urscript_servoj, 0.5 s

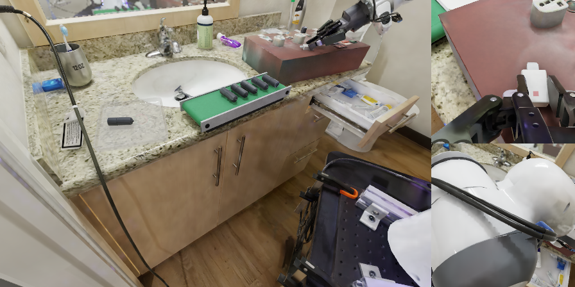R joints -58 25 -15 -109 62 110 48, 512 353 110, -29 71 -64, 93 38 0, 24. Camera -309 314 354, 65 30 -70, 45 -89 4
servoj([-1.0160, 0.4437, -0.2673, -1.9008, 1.0830, 1.9209, 0.8361])
rq_move(186)

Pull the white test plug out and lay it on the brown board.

servoj([-1.0156, 0.4404, -0.2673, -1.9004, 1.0801, 1.9192, 0.8409])
rq_move(126)
